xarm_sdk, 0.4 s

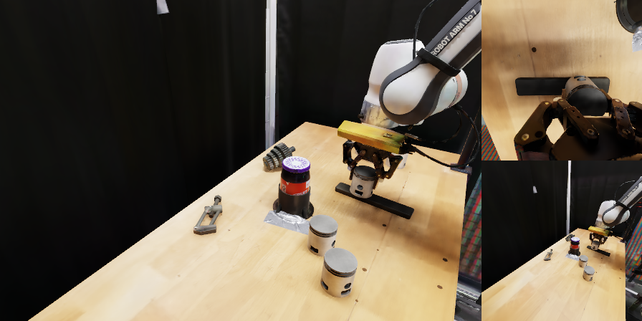R 543 -90 53, 4 0 -100, 100 -8 4, 58. Camera 412 612 475, 53 -69 -48, -80 -60 -3
arm.set_servo_cartesian([543.0, -90.2, 52.6, 177.9, 0.1, 85.2])
arm.set_gripper_position(564)

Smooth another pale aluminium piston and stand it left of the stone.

arm.set_servo_cartesian([459.7, -88.2, 54.6, 181.9, 0.0, 85.8])
arm.set_gripper_position(166)
